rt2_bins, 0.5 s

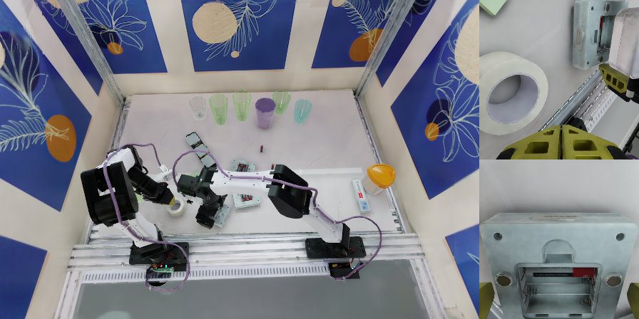R 144 116 32, 0 0 -100, 92 -40 0, 92. L 159 266 84, -28 -61 -74, -31 -68 67, 0. Camera -203 24 971, 52 -1 -86, -3 -100 -1

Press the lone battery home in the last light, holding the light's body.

0 128 128 127 128 127 128 6 128 128 128 128 128 128 255
